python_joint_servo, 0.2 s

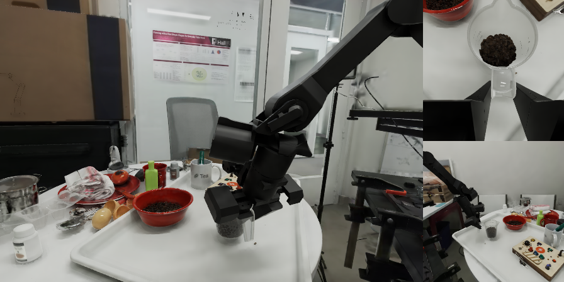R joints 22 132 85 -32 24 61, 444 102 96, 31 -31 -90, -67 -74 3, 22. Camera 353 499 332, 39 -90 -19, -92 -40 2
arm.servo_j([0.377, 2.298, 1.486, -0.563, 0.414, 1.064])
arm.gripper.move(0.022)

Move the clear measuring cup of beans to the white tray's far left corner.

arm.servo_j([0.377, 2.281, 1.489, -0.580, 0.414, 1.064])
arm.gripper.move(0.000)
